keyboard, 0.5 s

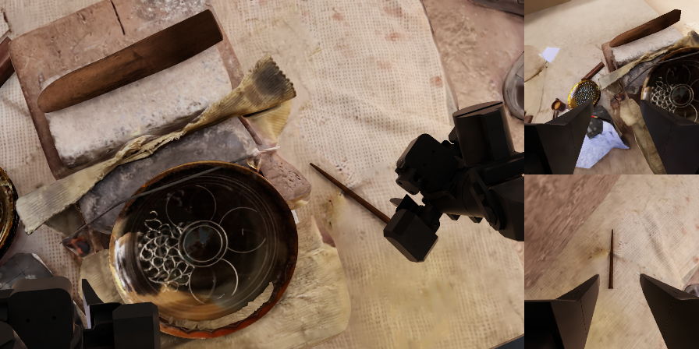R 193 1062 303, -44 85 29, 58 2 81, 47. L -195 774 119, -19 65 74, 98 15 12, 56. Camera 1193, 0 96 29, 100 0 0

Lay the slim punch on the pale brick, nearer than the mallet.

R> a5 f46 s9 k1 e2 j1
